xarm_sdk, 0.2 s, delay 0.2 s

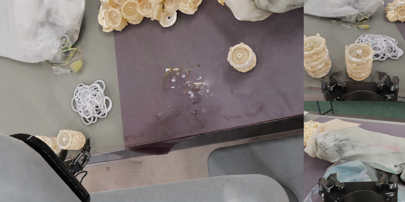R 293 -454 224, 75 29 -59, 35 -94 -2, 88. L 261 500 4, 81 7 -58, 8 -100 0, 87. Camera 79 -221 848, 26 44 -86, -12 -87 -48
right.set_servo_cartesian([293.3, -454.0, 224.3, -178.3, -54.0, 19.2])
right.set_gripper_position(849)
left.set_servo_cartesian([260.7, 499.8, 4.4, 179.7, -54.6, 5.1])
left.set_gripper_position(843)

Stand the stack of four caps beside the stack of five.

right.set_gripper_position(850)
left.set_servo_cartesian([211.9, 482.2, 62.1, 180.0, -54.7, 2.2])
left.set_gripper_position(848)
